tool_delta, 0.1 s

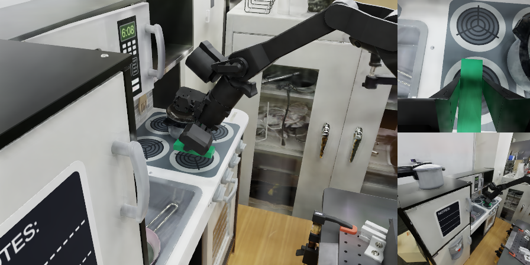R -21 430 696, -49 85 16, 27 -2 96, 24. Camera 477, 0 50 87, 100 0 0

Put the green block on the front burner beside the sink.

R496513505499492502476
